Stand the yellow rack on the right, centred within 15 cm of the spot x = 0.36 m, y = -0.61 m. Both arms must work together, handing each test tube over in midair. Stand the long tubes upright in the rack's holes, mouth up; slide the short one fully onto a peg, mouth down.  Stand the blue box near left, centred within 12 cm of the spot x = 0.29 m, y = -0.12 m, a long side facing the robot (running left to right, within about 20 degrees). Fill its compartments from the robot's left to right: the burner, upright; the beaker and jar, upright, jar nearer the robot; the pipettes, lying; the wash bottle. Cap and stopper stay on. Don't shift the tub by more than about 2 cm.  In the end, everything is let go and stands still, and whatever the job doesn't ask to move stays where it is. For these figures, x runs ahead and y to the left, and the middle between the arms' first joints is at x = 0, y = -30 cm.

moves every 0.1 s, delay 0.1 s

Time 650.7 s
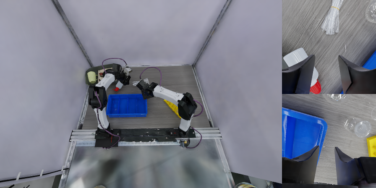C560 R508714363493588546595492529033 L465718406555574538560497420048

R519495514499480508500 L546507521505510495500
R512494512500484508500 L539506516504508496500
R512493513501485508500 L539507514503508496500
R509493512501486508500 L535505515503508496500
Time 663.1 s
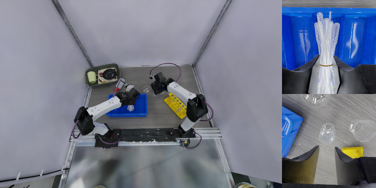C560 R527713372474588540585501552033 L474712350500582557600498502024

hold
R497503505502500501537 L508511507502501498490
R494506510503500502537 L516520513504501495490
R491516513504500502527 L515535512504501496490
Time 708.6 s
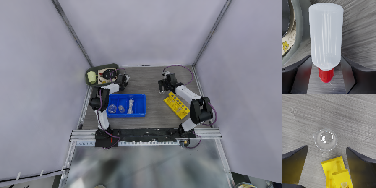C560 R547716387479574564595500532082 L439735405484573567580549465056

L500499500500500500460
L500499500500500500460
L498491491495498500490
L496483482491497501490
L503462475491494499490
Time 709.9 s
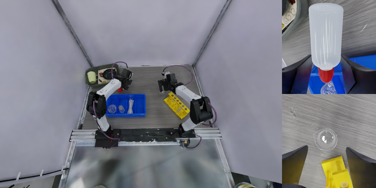C560 R547716387479574564595500532082 L454713388487584553588534468056

L516468464499494492490
L521462460500494490490
L518465469501496491490
L517466467501496490490
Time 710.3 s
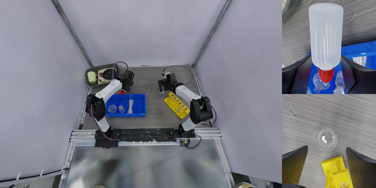C560 R547716387479574564595500532082 L459708380490586550591528471056

L513470463500495489490
L514470455500495488490
L512474462500496490490
L512480459499494489490
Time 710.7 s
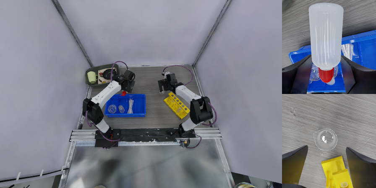C560 R547716387479574564595500532082 L465700372497586552594519473056

L512489456496492490490
L515493449494491489490
L523499449492489489490
L527503453491487490490
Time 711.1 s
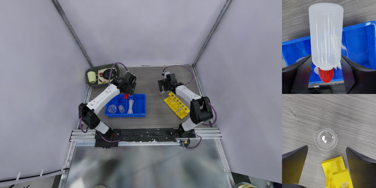C560 R547716387479574564595500532082 L471695362504586551597509477056

L530509458489485492490
L521510468491488495490
L521514476490488497490
L521513482491488498490
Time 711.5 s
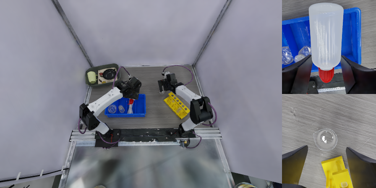C560 R547716387479574564595500532082 L480697352507589545599500485056

L523512483491489499490
L523511484492491499490
L516506486494492499490
L511504488495493500490
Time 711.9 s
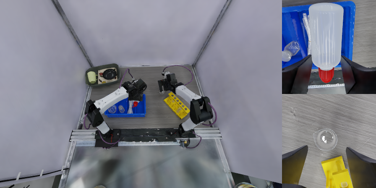C560 R547716387479574564595500532082 L487703349505592539600498492056

L509502490496494500490
L508502491496496501490
L507502491496497501490
L506502491496497502490
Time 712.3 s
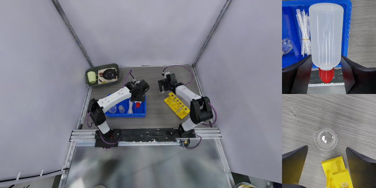C560 R547716387479574564595500532082 L490705348504593537600497497056

L506501491497497502490
L506502491497497502490
L503501491497498502490
L500499492497498502490
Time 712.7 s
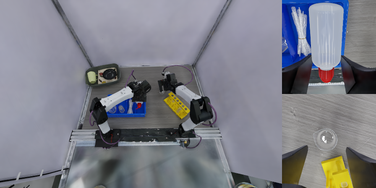C560 R547716387479574564595500532082 L493706348504594535600497498056

L498497493
L498496493
L498496493
L497497493
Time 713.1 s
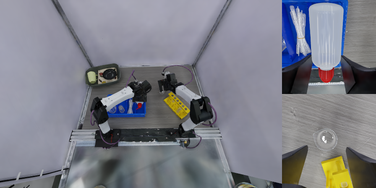C560 R547716387479574564595500532082 L494707347503594534600497499056

L498497494
L498499495
L498500497
hold
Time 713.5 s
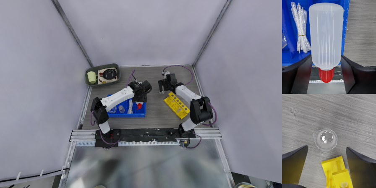C560 R547716387479574564595500532082 L493706346502595533600498500056

hold
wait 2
R497503505502500501500 L504510508503499497490
R493505510504500502500 L509520514505498495490
R492514511504500502500 L507534513504498495490
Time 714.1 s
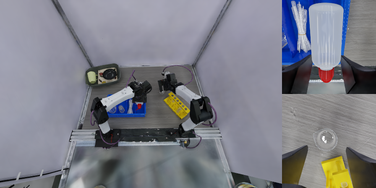C560 R547716387479574564595500532082 L493706346502594533600498500056

R491519511503500501500 L504540509503499497490
R493521508 L502538507502499498490
R495524503 L502531507502499498490
R496523500500500500500 L502527507
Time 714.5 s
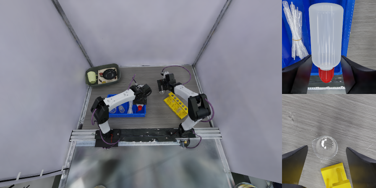C560 R545720391479573565595500531082 L494717346502594533600497500056

R497521498 L500524505502499499490
R497518498 L498521504
R498517496 L498519504
R498514496499500500500 L498514504501499500490
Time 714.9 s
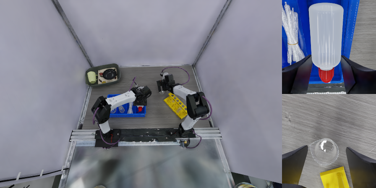C560 R545724392479573565595500531082 L494722346503594533600497500056

R498513495 L497514503
R498513495 L496514502500499501490
R498512495 L495515501
R498513495 L494516501
